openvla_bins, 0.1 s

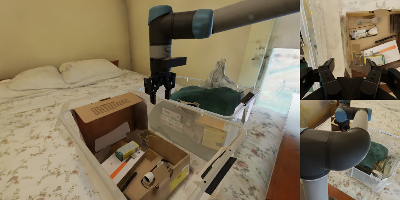R 42 -6 564, 4 93 38, -79 26 -56, 63. Camera 453, -2 -91 -41

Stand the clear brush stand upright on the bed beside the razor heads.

129 128 128 128 128 129 188
